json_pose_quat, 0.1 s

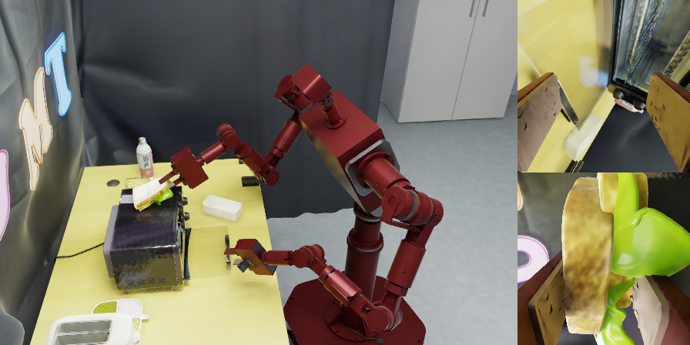R 725 -223 270, 91 3 -42, -42 -1 -91, 28. L 570 58 116, 55 -72 -43, 49 -13 86, 50. Base. Camera 944 1297 1346, -29 -77 -56, -94 35 0
{"right": {"position": [0.725, -0.223, 0.270], "rotation": [0.386, -0.606, 0.587, -0.373], "gripper": 0.028}, "left": {"position": [0.570, 0.058, 0.116], "rotation": [0.528, 0.748, 0.392, 0.092], "gripper": 0.050}, "base": [0.000, 0.000, 0.000]}

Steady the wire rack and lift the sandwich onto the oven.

{"right": {"position": [0.732, -0.224, 0.266], "rotation": [0.387, -0.606, 0.588, -0.370], "gripper": 0.027}, "left": {"position": [0.550, 0.066, 0.088], "rotation": [0.540, 0.746, 0.383, 0.079]}, "base": [0.000, 0.000, 0.002]}
